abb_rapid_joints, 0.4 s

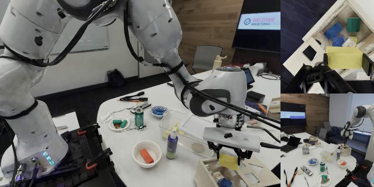R joints -24 42 -9 -103 -5 156 -51, 584 -387 198, 10 -22 -97, -40 88 -24, 59. Camera 136 -516 652, 45 77 -46, 86 -51 -2
MoveAbsJ [-24.2,41.6,-8.9,-103.2,-5.4,155.6,-51.3], vmax, fine, tool0;
g_MoveTo 59.1;

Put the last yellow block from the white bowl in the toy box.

MoveAbsJ [-27.7,47.4,-7.9,-97.5,-4.5,156.5,-54.4], vmax, fine, tool0;
g_MoveTo 18.8;
